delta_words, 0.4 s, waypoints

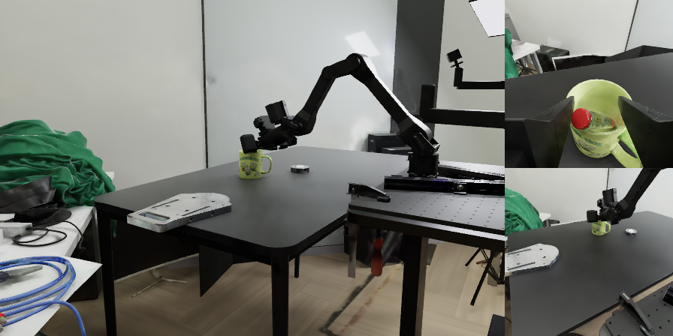R 2 223 1454, -57 37 73, 79 0 61, 49. Camera 335, 0 20 98, 100 0 0

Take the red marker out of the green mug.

R right 15 near 4 tipaway 0 close 27
